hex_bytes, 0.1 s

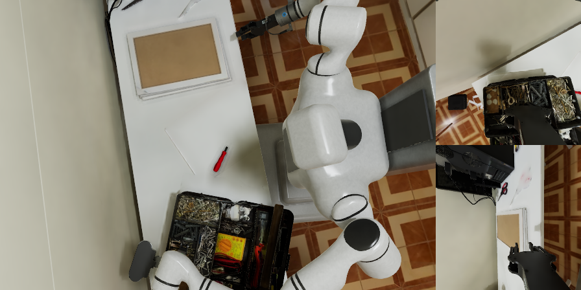R 86 1211 580, -83 53 -18, 52 85 11, 36. L -106 1138 -156, 0 100 -1, 30 1 95, 4. Camera 1301, 0 99 15, 100 0 0

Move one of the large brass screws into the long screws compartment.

8008008008008008006658087F3815800800800FFF
